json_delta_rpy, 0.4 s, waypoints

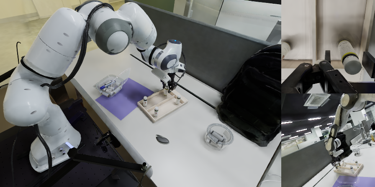R 673 -64 56, 0 0 -100, 11 99 0, 48. Camera 43 -510 753, 47 54 -70, 75 -66 0

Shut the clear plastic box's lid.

{"arm": {"position": {"x": -27.1, "y": 12.8, "z": 87.8}, "rotation": {"roll": 0.1, "pitch": 0.0, "yaw": 2.2}, "grip": 0.09}}
